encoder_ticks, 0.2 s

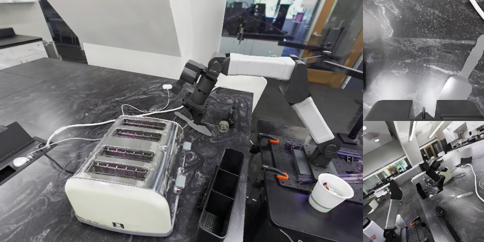R joints 5 134 133 -69 1 5, 490 46 75, 35 1 -94, 0 -100 -1, 3. Camera 393 621 496, 23 -78 -59, -95 -30 3
2109,3573,3565,1263,2064,2109,3

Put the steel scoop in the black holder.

2108,3580,3573,1257,2061,2109,0
